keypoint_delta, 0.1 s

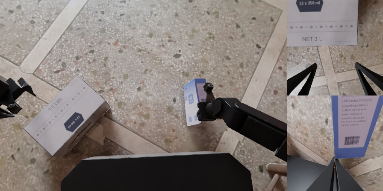R 256 831 124, -26 97 -3, 96 26 7, 2. L -413 754 147, 26 94 -22, -65 0 -76, 99. Camera 950, 3 97 24, 100 -4 0

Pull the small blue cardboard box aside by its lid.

R525499498518505498510501500 L500500500497500497503500504
